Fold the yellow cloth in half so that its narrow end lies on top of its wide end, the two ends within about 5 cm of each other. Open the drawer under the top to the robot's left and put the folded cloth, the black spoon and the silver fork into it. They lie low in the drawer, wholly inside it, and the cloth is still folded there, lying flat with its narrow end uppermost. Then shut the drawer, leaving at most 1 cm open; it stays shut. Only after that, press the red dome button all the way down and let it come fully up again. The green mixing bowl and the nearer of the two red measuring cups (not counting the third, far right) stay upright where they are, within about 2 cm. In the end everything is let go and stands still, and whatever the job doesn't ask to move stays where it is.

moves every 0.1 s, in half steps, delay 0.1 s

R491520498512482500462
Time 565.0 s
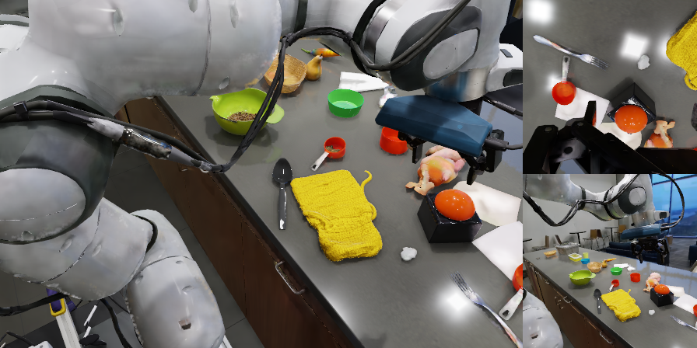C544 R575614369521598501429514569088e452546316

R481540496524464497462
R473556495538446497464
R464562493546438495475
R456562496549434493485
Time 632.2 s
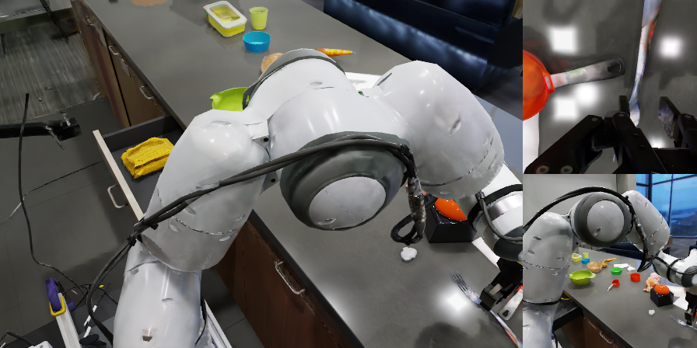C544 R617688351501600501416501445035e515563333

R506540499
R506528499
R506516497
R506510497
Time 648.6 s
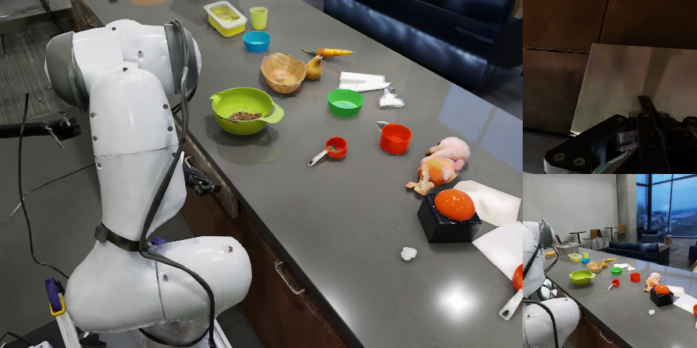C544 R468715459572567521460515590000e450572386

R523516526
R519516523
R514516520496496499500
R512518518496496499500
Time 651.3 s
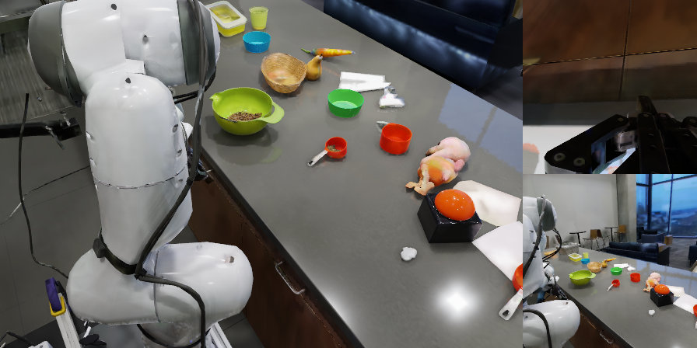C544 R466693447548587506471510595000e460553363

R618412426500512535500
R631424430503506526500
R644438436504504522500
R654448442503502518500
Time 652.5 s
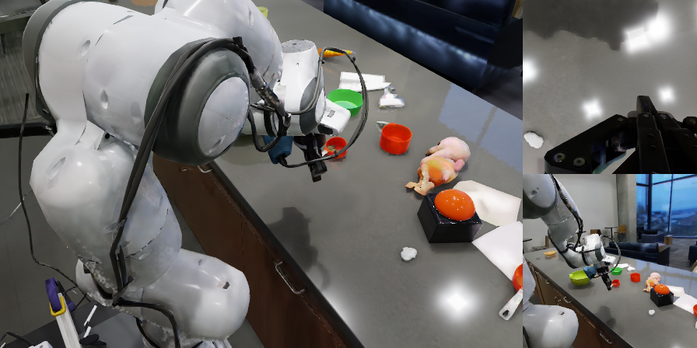C544 R536667421519598501479503598000e472545331

R683476479497504515500
R688476480497504515500
R690478482496504513500
R694478481494504513500
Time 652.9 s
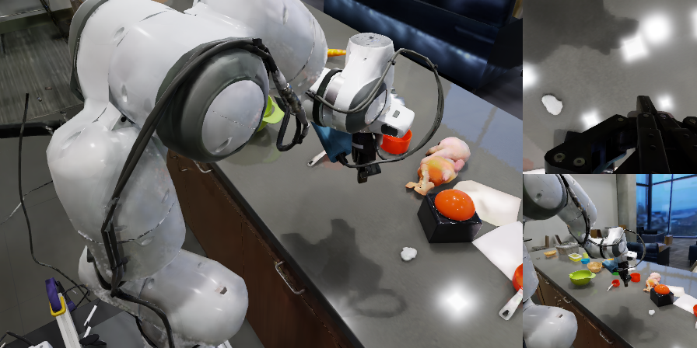C544 R561662414512599502481500598000e478546336

R694480483494504513500
R697480485494502513500
R689482486494502511500
R681484490494502511500
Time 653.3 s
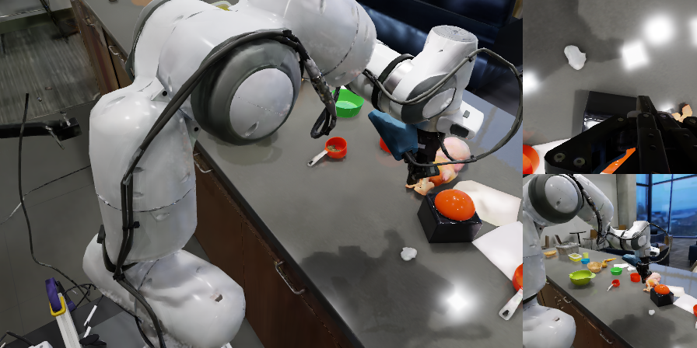C544 R587657408505600501483499599000e488551347

R652490497496502509500
R625494505495500507500
R584502512497500505500
R550504519
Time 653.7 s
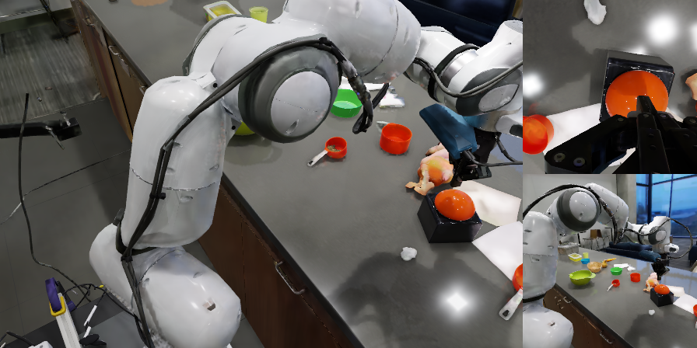C544 R607654403500600500484500599000e499558356

R528504521
R516504519
R511502516
R510502512
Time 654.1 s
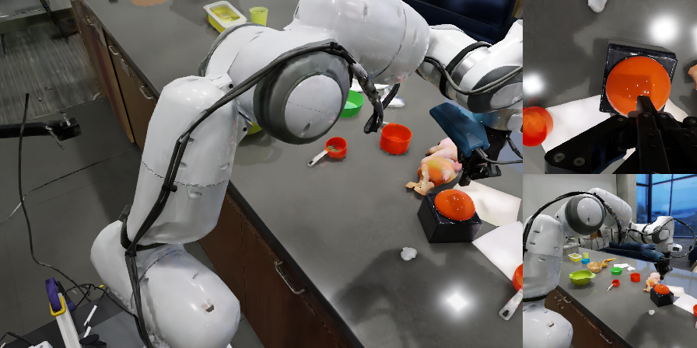C544 R610655405499600500484500599000e503562358

R507502507
R506502501
hold
hold
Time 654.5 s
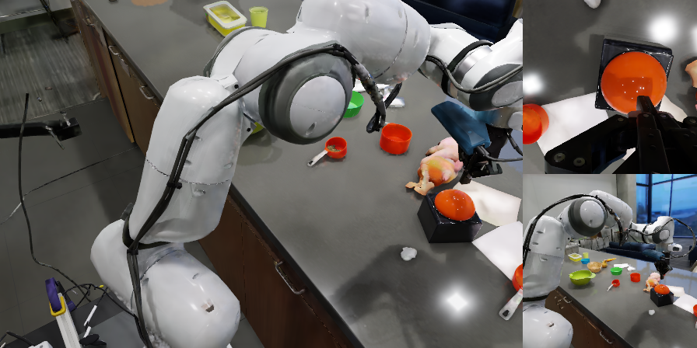C544 R612655406499600499484500599000e504563360

hold
R496498501
R494498501
R494500501
R496500501
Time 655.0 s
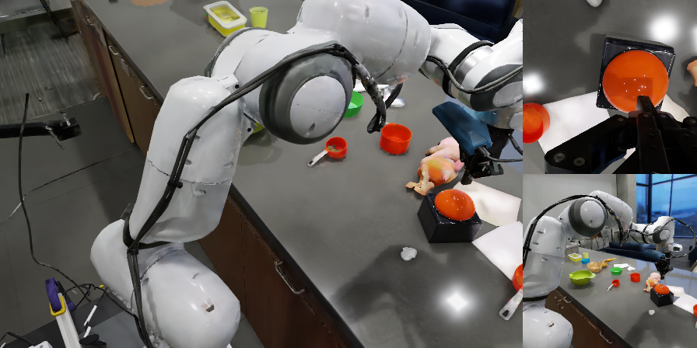C544 R612655406499600499484501599000e504563360

R496500499
R498500498
R497500496
R500520500
R503540506
R505552507
R508558509
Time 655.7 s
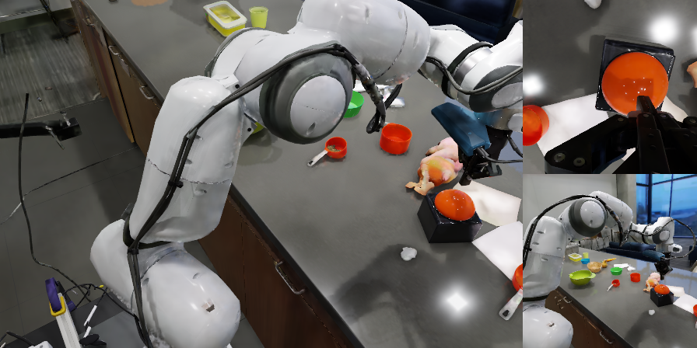C544 R612657406499600499484501599000e504564361

R510552508
R509542506
R507534507
R505530507
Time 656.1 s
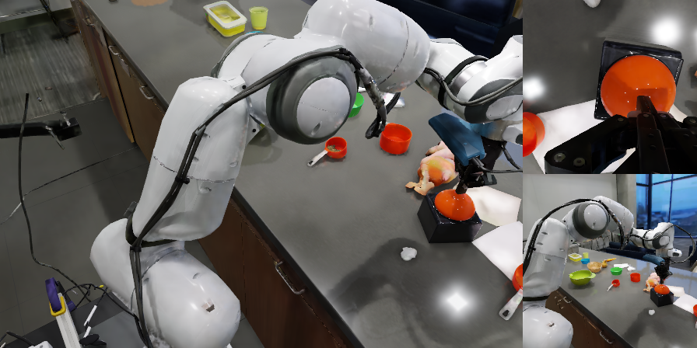C544 R612663406498600498485502599000e506566363

R505530507
R505532507
R503526507
R503520507
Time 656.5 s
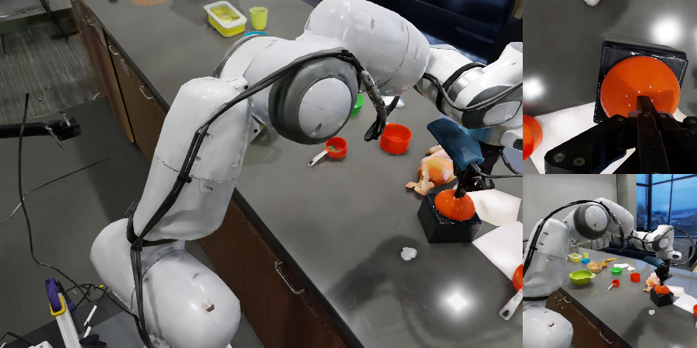C544 R612666406498600498485502599000e506567363

R503514507
R503514507
R503514507
R503514506
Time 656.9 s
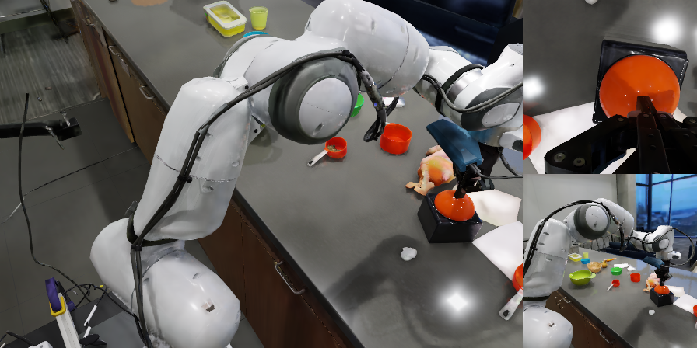C544 R613667407499600498485502599000e506567363

R500510502
R500508500
R500508500
R500508500
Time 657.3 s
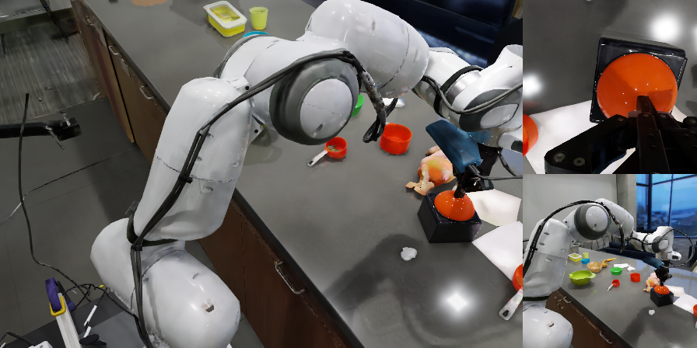C544 R613667407500600499484501599000e507567363

R500508498
R500508498
R500508498
R500508498
R500508498
R500508498
R500508498
R500482498
R498456498
R484418489
R468382480
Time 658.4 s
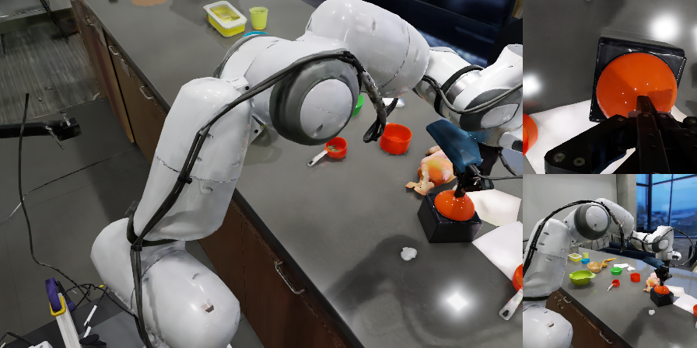C544 R613665408500600500484500599000e505565362

R444372464498500500540
R423374450496500501540
R418400446496502503540
R421424448494504503540
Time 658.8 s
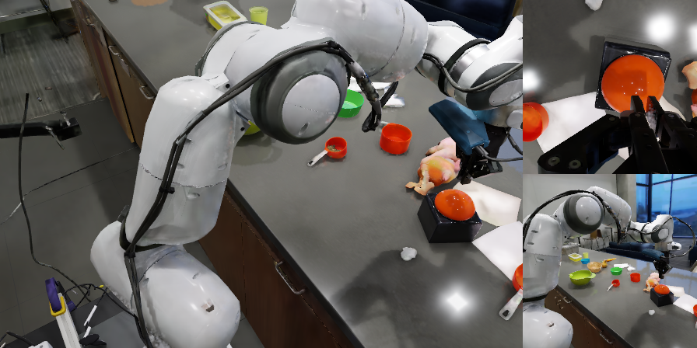C544 R609651405501600501482499598016e501560357

R441452458494506503540
R459472469494506501540
R475484476494506501540
R484488479492506502530
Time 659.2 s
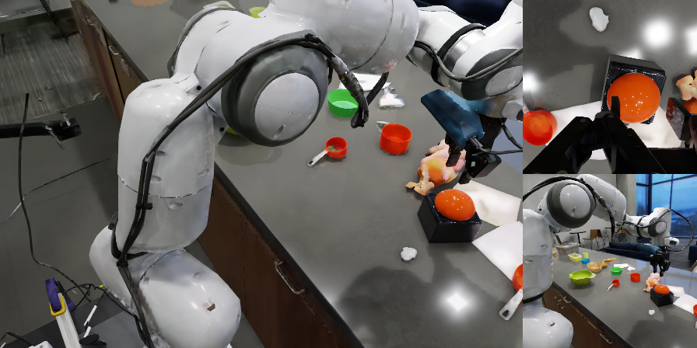C544 R602645402500600502481498598054e495554350

R490488481492508500521
R493484483494508499511
R493484487496506499500
R492486489
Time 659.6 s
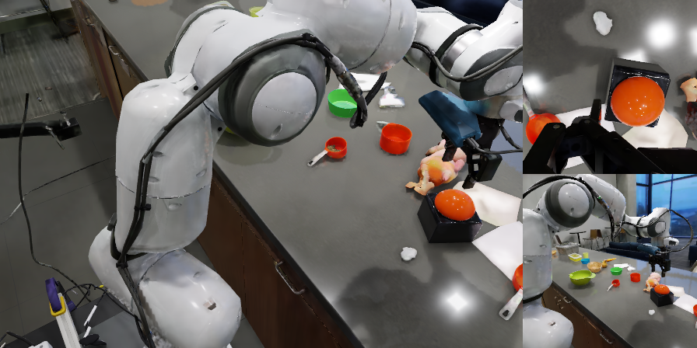C544 R601645400500600500483500598080e494554350

R495492493
R497498496
R500502498
hold
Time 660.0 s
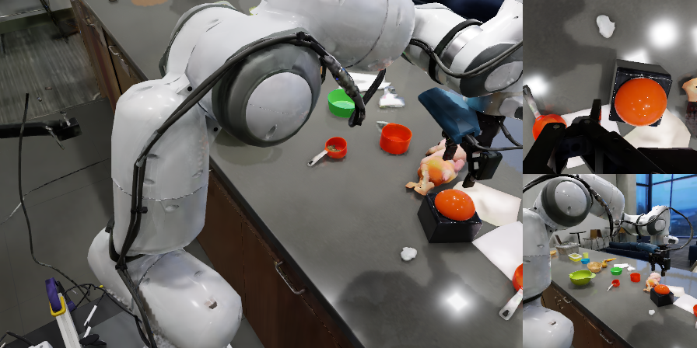C544 R600643399500600500484500599080e493553349

hold
hold
R503500504
R503500504
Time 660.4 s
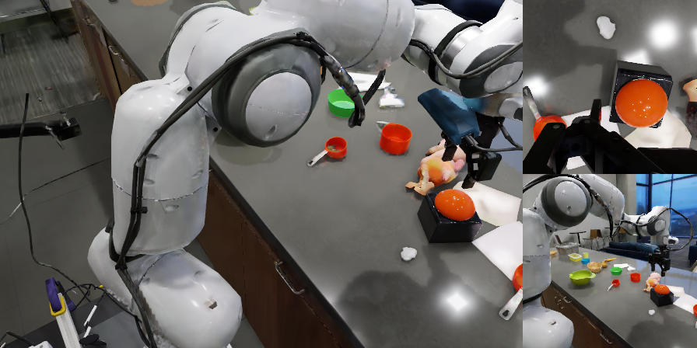C544 R600643399500600499484501599080e493553349

R503500504
R504500501
R504500501
R504500501
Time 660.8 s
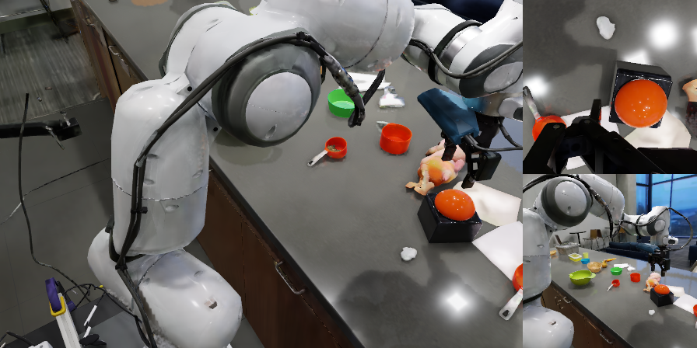C544 R600643399500600499484501599080e493553349

R504500501
R504500501
R504500501
R504500501
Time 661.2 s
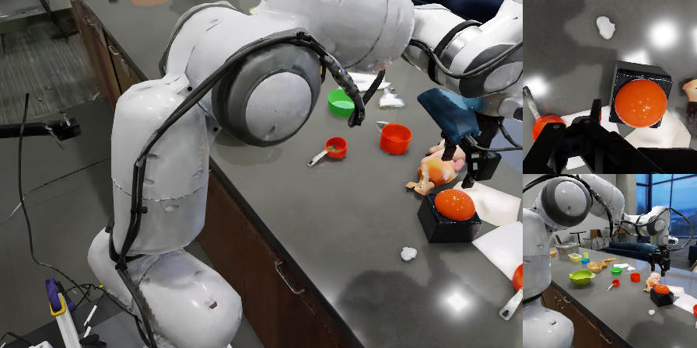C544 R600643399500600499484501599080e493553349

R504500501
R504500501
R504500501
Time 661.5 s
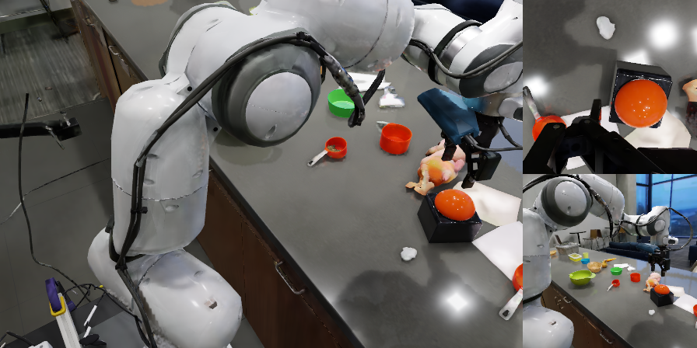C544 R600643399500600499484501599080e493553349

R504500501
R504500501
done
